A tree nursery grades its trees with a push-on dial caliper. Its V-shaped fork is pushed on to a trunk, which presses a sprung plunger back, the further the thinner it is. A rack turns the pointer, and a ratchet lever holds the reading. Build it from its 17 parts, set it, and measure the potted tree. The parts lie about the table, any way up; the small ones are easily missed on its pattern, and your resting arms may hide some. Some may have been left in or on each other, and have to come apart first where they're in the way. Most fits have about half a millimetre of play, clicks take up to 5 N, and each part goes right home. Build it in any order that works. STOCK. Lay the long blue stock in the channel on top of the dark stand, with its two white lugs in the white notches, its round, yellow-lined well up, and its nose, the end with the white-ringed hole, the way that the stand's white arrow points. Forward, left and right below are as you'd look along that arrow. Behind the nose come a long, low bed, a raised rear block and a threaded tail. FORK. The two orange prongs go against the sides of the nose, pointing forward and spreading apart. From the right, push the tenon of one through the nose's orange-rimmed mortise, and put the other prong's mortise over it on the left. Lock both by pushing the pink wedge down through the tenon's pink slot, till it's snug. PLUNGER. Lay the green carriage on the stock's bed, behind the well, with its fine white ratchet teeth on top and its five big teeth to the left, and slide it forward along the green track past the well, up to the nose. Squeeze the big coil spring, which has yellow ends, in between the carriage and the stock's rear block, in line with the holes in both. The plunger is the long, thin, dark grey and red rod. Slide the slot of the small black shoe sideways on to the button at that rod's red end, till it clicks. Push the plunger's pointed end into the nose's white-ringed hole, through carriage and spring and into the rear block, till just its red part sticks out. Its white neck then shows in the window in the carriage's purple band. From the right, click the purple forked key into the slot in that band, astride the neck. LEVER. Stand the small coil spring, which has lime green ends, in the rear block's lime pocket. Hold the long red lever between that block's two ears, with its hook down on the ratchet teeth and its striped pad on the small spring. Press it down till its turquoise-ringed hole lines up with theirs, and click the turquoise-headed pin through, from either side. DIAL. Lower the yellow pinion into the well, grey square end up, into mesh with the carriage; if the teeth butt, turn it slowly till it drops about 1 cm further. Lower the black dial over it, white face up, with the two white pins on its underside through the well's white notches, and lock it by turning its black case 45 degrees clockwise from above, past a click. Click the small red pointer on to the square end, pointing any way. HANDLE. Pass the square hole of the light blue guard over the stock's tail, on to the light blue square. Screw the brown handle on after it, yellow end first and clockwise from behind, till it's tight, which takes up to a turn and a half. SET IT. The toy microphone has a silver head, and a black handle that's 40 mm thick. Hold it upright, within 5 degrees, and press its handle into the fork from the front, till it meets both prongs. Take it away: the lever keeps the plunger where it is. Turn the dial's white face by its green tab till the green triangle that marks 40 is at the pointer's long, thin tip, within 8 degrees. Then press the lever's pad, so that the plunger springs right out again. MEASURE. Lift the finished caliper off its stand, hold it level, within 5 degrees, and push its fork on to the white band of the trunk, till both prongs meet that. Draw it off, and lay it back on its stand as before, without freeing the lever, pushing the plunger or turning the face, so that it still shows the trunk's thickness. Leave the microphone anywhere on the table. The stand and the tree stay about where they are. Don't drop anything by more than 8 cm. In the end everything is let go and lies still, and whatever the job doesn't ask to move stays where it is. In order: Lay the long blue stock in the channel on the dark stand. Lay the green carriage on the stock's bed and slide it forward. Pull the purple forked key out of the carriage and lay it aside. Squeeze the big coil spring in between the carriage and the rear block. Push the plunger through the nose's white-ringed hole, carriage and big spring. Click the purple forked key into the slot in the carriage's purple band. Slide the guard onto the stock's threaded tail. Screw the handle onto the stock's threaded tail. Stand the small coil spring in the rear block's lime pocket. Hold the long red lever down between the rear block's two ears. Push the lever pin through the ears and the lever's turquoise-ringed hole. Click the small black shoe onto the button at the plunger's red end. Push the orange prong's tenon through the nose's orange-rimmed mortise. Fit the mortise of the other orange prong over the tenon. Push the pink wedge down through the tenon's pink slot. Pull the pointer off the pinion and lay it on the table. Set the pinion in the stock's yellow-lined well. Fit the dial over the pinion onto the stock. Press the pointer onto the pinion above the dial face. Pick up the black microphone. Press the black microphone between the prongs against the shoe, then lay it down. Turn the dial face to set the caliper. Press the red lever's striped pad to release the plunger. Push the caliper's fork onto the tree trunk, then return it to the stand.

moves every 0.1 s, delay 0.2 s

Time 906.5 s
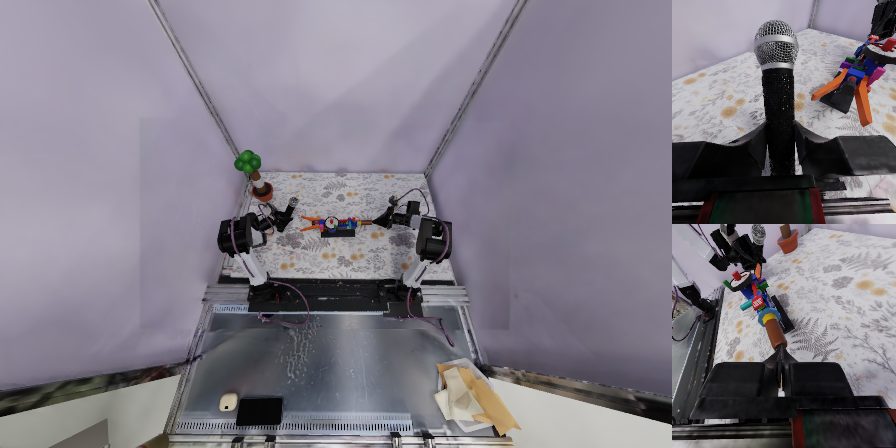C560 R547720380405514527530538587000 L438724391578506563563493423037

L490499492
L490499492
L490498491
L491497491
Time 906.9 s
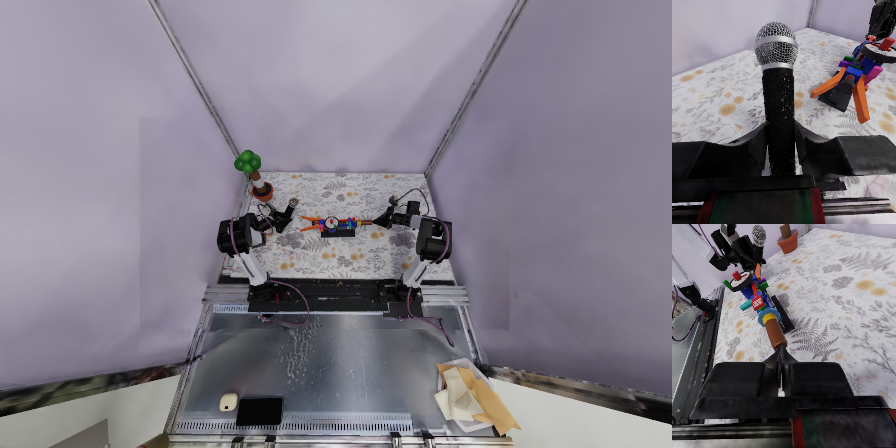C560 R547720380405514527530538587000 L437724390578506562563491422037

L491497491502499501500
L491496491503499501500
L491496491503499502500
L491496491503499502500
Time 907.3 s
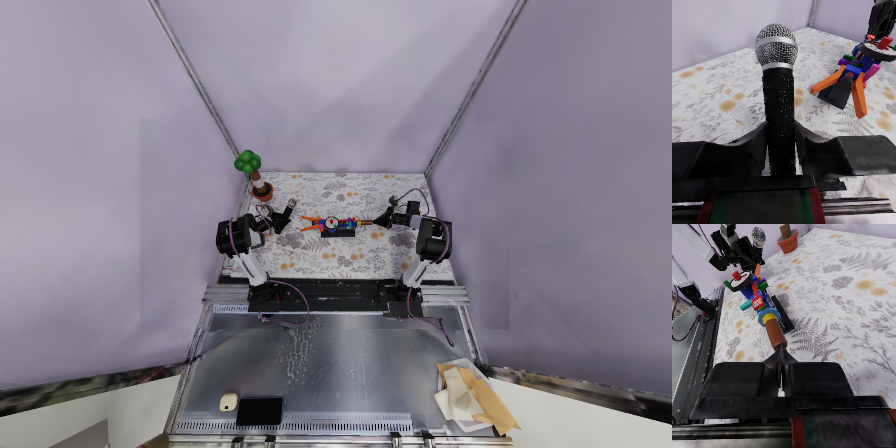C560 R547720380405514527530538587000 L436725389578507562563490423037

L491496491504499502500
L491496491504499502500
L492496491504498502500
L492496492504498502500
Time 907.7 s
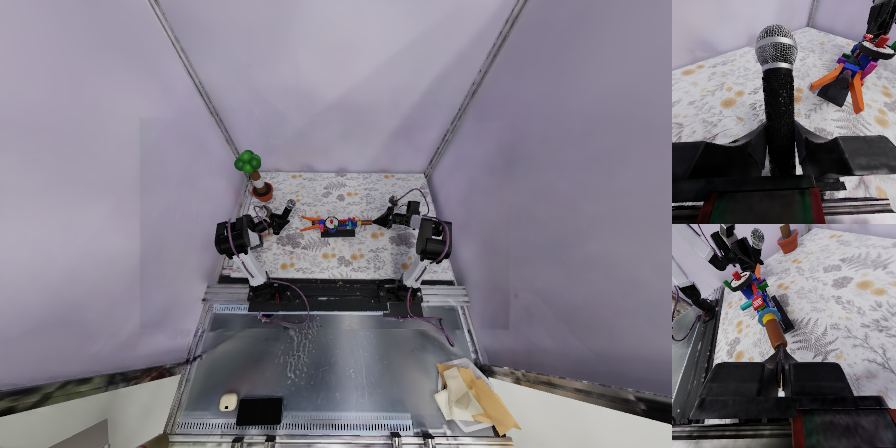C560 R547720380405514527530538587000 L434725387578507562563489423037

L493495493504498502500
L493494494505498502500
L493494495505498502500
L495494495505499503500
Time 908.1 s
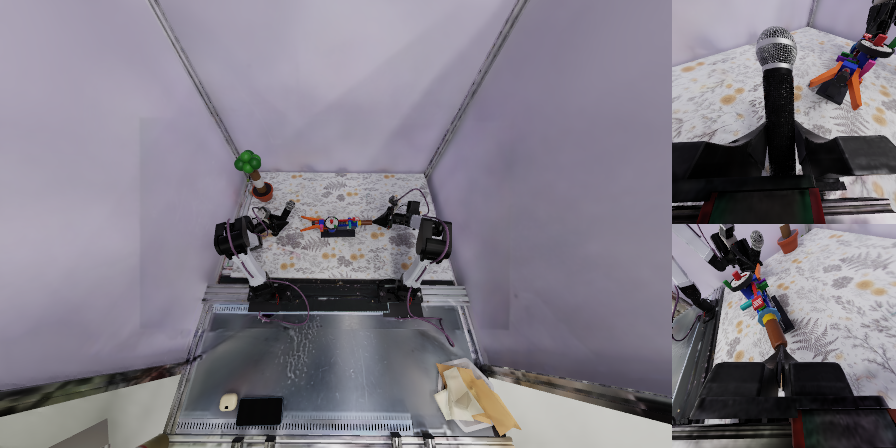C560 R547720380405514527530538587000 L433725386578507563563488423037

L495494496504499502500
L496494496504499502500
L496494497504499502500
L497494497504499502500
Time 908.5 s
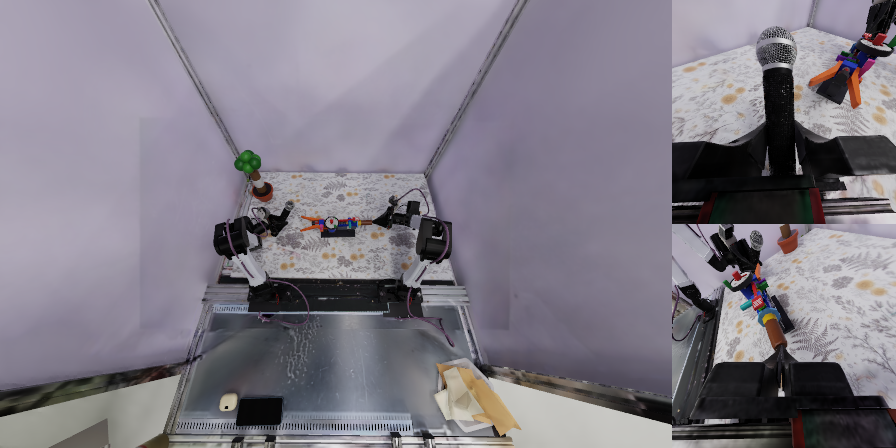C560 R547720380405514527530538587000 L432725386578506563563489423037

L498495499504499502500
L499497500503500502500
hold
hold
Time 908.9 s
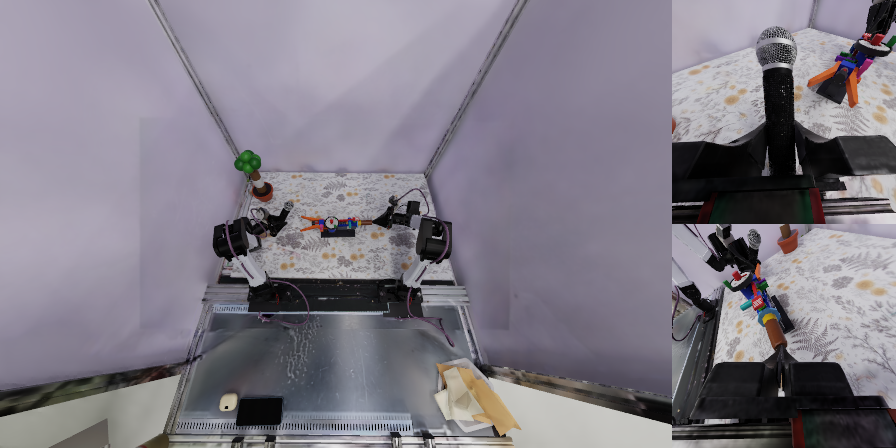C560 R547720380405514527530538587000 L431724385577506564564492423037

hold
hold
L499507501495497502490
L498513501492494504490
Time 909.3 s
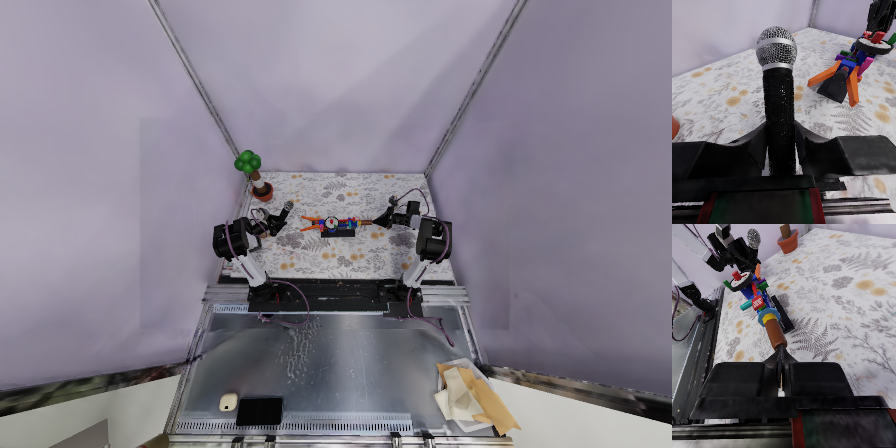C560 R547720380405514527530538587000 L431724385577505564564494423037

L497519501488492506490
L494526502485489507490
L496527503484488509490
L497524504484487512490
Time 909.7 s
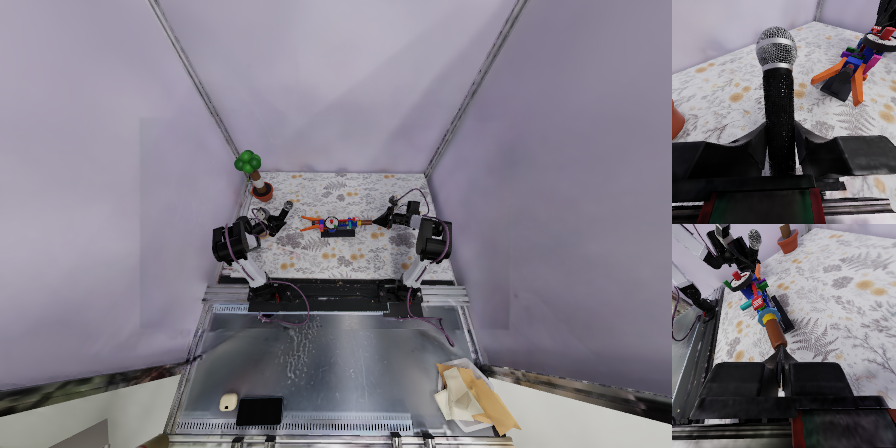C560 R547720380405514527530538587000 L430725385574511567567494426037

L497519505484486515490
L495516506485485517490
L493517507484485517490
L492518506482485516490
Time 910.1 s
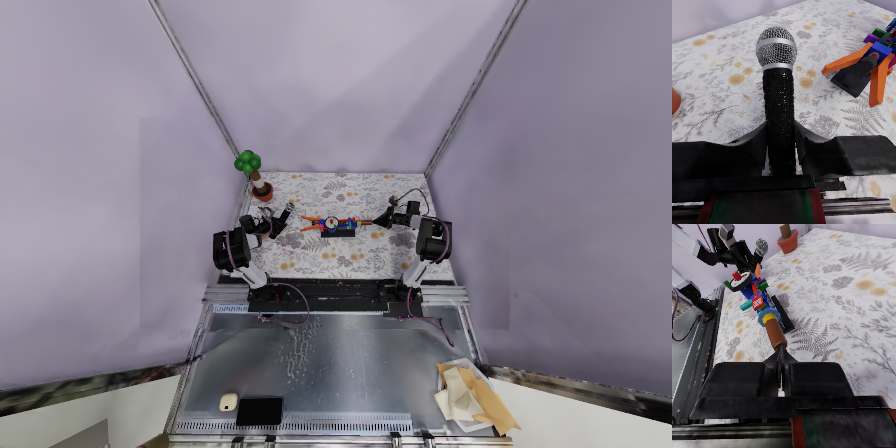C560 R547720380405514527530538587000 L430729385564527572576493435037

L492519505481485515490
L492517504480485513490
L492515504480485513490
L492514504480485512490
